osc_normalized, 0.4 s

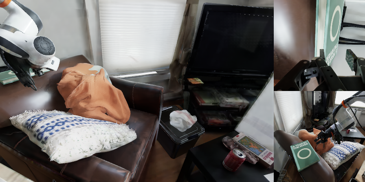R 478 394 581, 27 84 -47, 3 48 87, 43. Camera 35 -389 861, 81 29 -50, 37 -93 5

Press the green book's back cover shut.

[-0.039, -0.166, 0.192, 0.006, 0.004, 0.004, 0.02]
